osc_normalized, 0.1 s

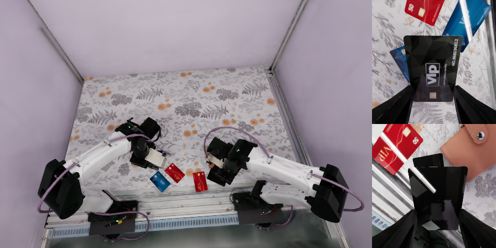R 106 -175 85, 3 3 -100, 79 -61 1, 53. L 187 154 91, 1 -1 -100, -92 39 -1, 53. Camera -119 -12 912, 50 -1 -87, -7 -100 -2

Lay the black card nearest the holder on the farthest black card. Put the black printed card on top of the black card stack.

[0.004, 0.003, -0.015, 0.000, 0.001, -0.006, 0.19, 0.000, 0.000, 0.000, 0.000, 0.000, 0.000, 0.19]
